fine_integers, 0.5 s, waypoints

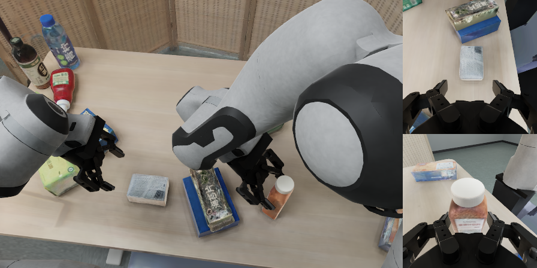R 311 -152 89, -39 -73 -56, -87 49 -2, 68. L 314 253 110, 0 -50 -87, -100 0 0, 85. Camera -3 -4 812, 54 7 -84, 12 -99 0
31070,-15234,8934,11232,-19282,6184,6751,31357,25305,11045,19263,-19284,5166,8454

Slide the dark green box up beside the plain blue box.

32037,-12821,10345,11029,-19140,5998,8500,31327,25309,11111,19272,-19285,5209,8493
